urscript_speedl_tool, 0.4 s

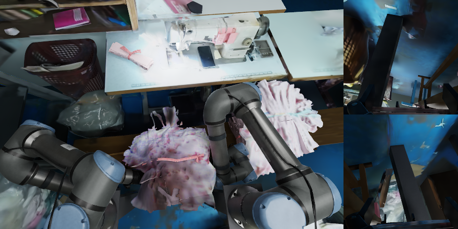R 183 1074 71, -73 59 -34, 23 -25 -94, 88. L -59 1077 29, 80 59 -6, -9 22 97, 87. Camera 792, 3 92 38, 100 -3 0

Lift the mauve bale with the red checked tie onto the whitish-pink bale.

speedl(in_tool([-0.003, 0.006, 0.004, -0.04, -0.06, 0.05]), a=5) # right
rq_move(0) # right
speedl(in_tool([-0.011, -0.005, -0.011, 0.03, -0.08, -0.03]), a=5) # left
rq_move(1) # left
